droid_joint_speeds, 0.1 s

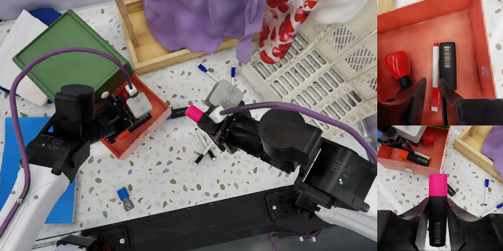R joints 45 61 58 -22 0 -1, 245 -55 260, 63 65 -43, 71 -70 0, 26. L joints -23 84 60 -30 20 42, 319 129 121, 37 -54 -76, -91 -38 -18, 21. Camera 147 -4 758, 18 -3 -98, -21 -98 0

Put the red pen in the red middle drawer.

[0.00, 0.00, 0.00, 0.00, 0.00, 0.00, 1.00, -0.03, -0.10, 0.46, -0.55, -0.02, 0.01, 0.75]
